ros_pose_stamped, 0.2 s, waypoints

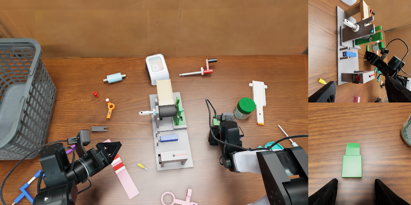R 353 -232 14, 72 -7 -69, -10 -100 0, 48. L 219 169 203, 62 -64 -45, 4 -54 84, 60. Camera 20 36 866, 48 0 -88, -2 -100 -1
right_pose: {position: {x: 0.3534, y: -0.2319, z: 0.0145}, orientation: {x: 0.919, y: -0.044, z: 0.392, w: 0.020}}
right_gripper: {position: 0.0479}
left_pose: {position: {x: 0.2190, y: 0.1695, z: 0.2030}, orientation: {x: 0.832, y: 0.176, z: 0.280, w: 0.445}}
left_gripper: {position: 0.0597}

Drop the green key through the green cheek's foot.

right_pose: {position: {x: 0.3683, y: -0.2292, z: 0.0162}, orientation: {x: 0.913, y: -0.040, z: 0.405, w: 0.015}}
right_gripper: {position: 0.0488}
left_pose: {position: {x: 0.2189, y: 0.1693, z: 0.2031}, orientation: {x: 0.832, y: 0.176, z: 0.280, w: 0.446}}
left_gripper: {position: 0.0593}
